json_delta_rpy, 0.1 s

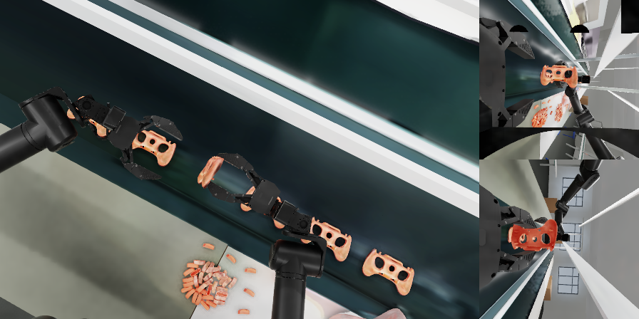R 491 29 188, -10 99 5, 99 10 3, 62. L 453 122 154, 13 -91 -39, -99 -15 1, 105. Camera 445 -85 1050, 12 8 -99, 58 -81 0

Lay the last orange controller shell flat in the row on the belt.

{"right": {"position": {"x": -0.3, "y": 0.2, "z": 1.8}, "rotation": {"roll": 0.9, "pitch": 0.7, "yaw": -0.2}, "grip": 0.33}, "left": {"position": {"x": 0.5, "y": -3.6, "z": 0.8}, "rotation": {"roll": -0.6, "pitch": -0.1, "yaw": -0.1}}}
